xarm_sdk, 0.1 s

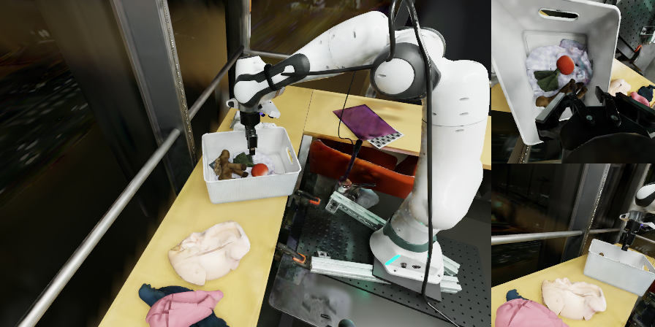R 577 -122 207, -14 21 -97, -51 82 26, 50. Camera 289 568 907, 29 -63 -72, -91 -41 0
arm.set_servo_cartesian([576.5, -122.1, 206.9, 165.1, -0.6, -148.0])
arm.set_gripper_position(487)

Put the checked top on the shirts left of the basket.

arm.set_servo_cartesian([562.9, -110.5, 164.0, 165.1, -0.3, -147.3])
arm.set_gripper_position(490)
